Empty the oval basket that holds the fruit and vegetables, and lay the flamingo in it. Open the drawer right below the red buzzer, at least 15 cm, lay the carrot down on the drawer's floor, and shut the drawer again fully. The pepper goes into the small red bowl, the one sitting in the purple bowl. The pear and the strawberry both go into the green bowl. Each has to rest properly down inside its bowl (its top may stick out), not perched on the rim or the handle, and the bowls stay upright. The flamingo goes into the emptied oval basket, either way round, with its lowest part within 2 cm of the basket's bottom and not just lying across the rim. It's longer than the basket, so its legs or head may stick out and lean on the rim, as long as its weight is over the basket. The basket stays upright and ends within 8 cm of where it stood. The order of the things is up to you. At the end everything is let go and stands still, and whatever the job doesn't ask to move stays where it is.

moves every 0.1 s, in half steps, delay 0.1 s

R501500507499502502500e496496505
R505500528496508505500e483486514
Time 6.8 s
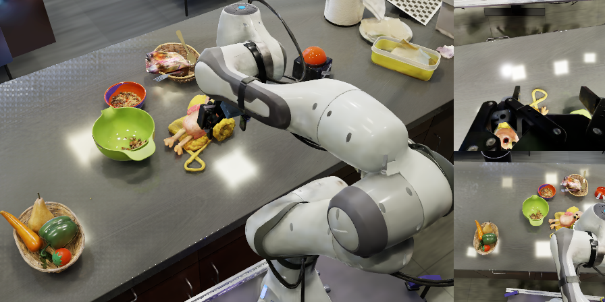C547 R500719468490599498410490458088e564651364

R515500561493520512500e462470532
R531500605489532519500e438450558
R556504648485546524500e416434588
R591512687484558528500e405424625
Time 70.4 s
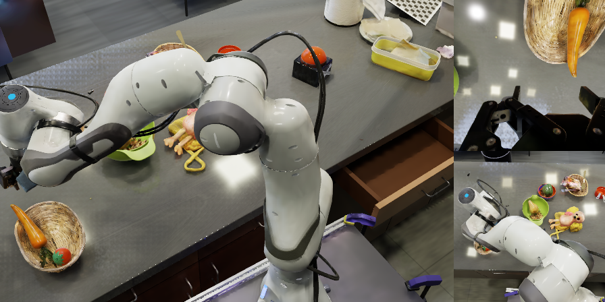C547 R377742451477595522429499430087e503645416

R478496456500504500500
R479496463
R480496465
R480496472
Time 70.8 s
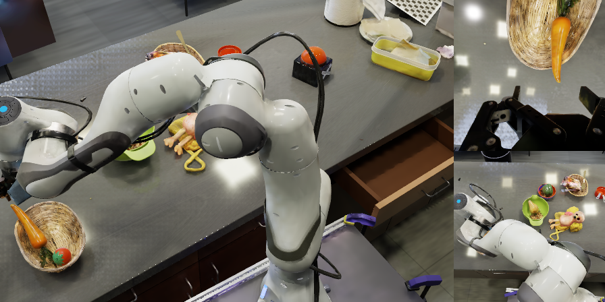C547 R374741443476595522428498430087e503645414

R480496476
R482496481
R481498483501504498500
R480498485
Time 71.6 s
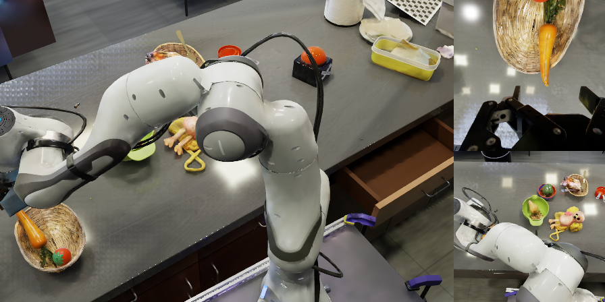C547 R373741437475594523428497431087e502645413

R484500502
R484500502
R484500502
R485500500
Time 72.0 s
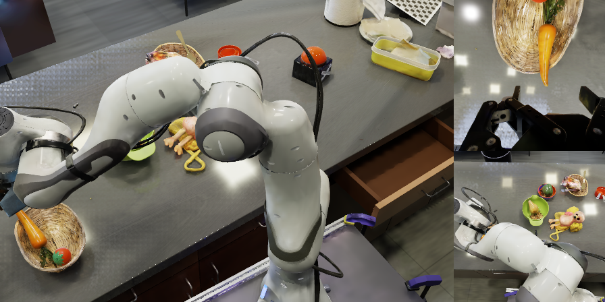C547 R372741437476594523427498431087e502645413

R487500501
R491500501
R497500501
R501498503
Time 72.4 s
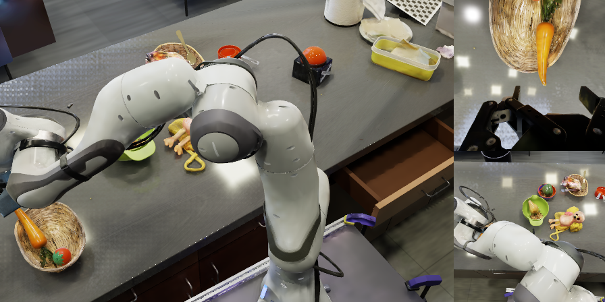C547 R370741437477595523427499432087e500647413

R504498502
R504498502
R504498500
R504498500
R504498500
R504498500
R504498500
R504498500
R504498500
R504498500
R504498500
R504498500
R504500500
R504500500
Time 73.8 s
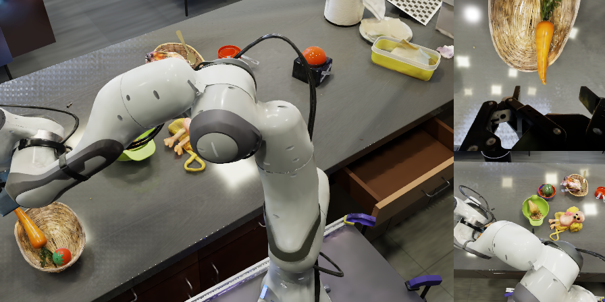C547 R370741437477595523427499432087e500647413

R504502500
hold
hold
hold
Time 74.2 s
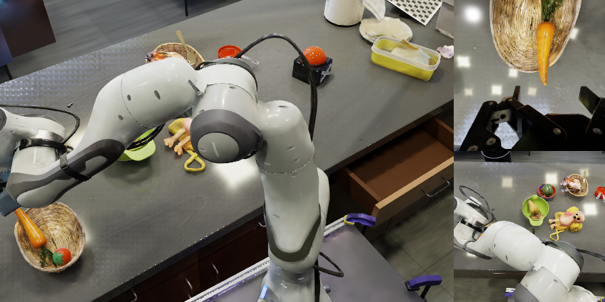C547 R371741437477595523427499432087e500647413

hold
hold
R494518504500500500460
R489536506500500500460
R482562512500500500460
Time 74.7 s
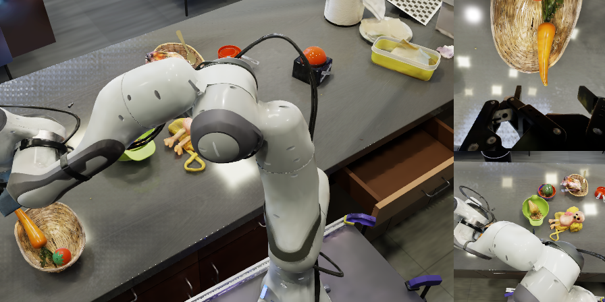C547 R371741437478595523427499432079e500647413

R473582517499500502467
R466592518499500502476
R465574515499500502485
R466564514499500502495
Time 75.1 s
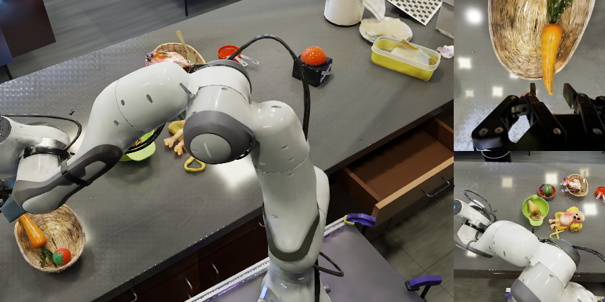C547 R371751439479595523427500432044e497649414

R467550512
R465542511
R465538511
R465534511
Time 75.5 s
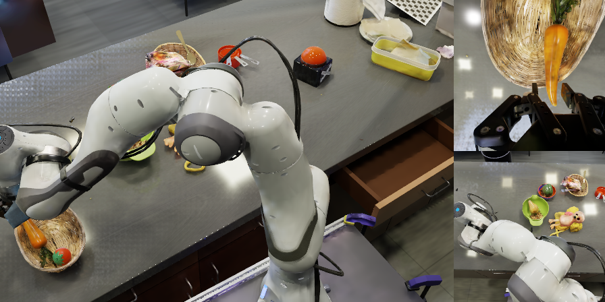C547 R370758440480595522427500432041e493651416

R465532511
R466530509
R466528509
R466528509
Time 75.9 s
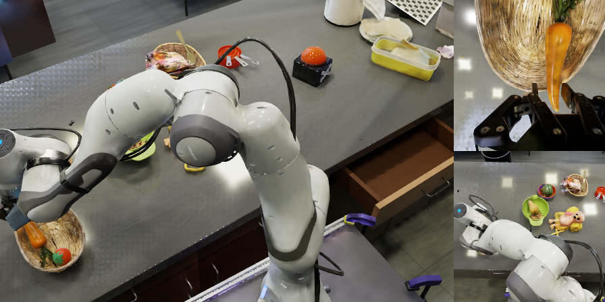C547 R370762441480595522427500432041e491653416

R466524507
R469520506
R470514504
R472512505
